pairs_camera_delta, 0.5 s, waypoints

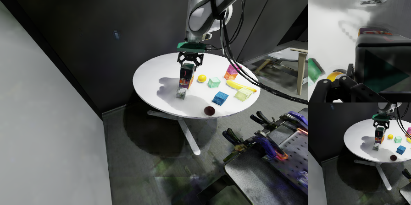R 226 -219 645, 8 69 72, -87 -30 39, 88. Camera 455, -8 -70 -71

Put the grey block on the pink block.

position x=-20 y=-14 z=-68 rotation rx=-0.9 ry=-0.4 rz=-0.9 grip=-1
